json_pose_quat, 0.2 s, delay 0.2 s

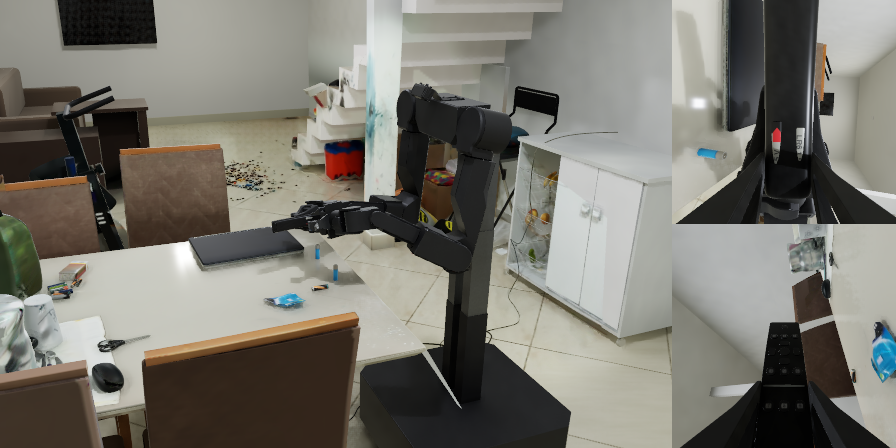R 483 -30 170, 84 53 9, -4 22 -97, 35. L 434 -13 176, 41 -88 -24, 4 -24 97, 34. Camera 994 1682 813, -33 -88 -34, -94 35 0
{"right": {"position": [0.483, -0.030, 0.170], "rotation": [0.680, -0.554, 0.385, -0.288], "gripper": 0.035}, "left": {"position": [0.434, -0.013, 0.176], "rotation": [0.600, 0.772, 0.145, 0.150], "gripper": 0.034}}

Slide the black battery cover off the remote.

{"right": {"position": [0.484, -0.031, 0.168], "rotation": [0.677, -0.555, 0.388, -0.288], "gripper": 0.000}, "left": {"position": [0.408, -0.005, 0.181], "rotation": [0.602, 0.772, 0.142, 0.148], "gripper": 0.000}}
